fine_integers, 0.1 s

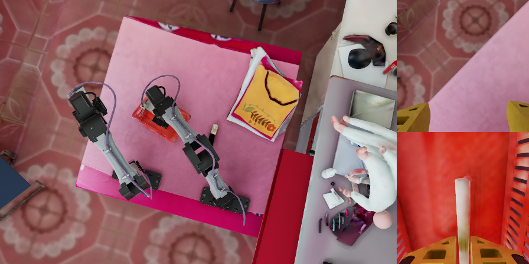R 259 140 52, 0 9 -100, 95 -30 -3, 6. L 179 390 286, 36 40 -85, 75 -66 0, 54. Camera -100 -104 1957, 18 5 -98, 27 -96 0
25882,13957,5229,-24676,-18160,-841,621,17851,39043,28635,-25691,-11571,-7453,5443

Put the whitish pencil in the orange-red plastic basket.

25994,13732,2907,-25053,-18279,-634,146,17854,39041,28634,-25691,-11555,-7468,5470
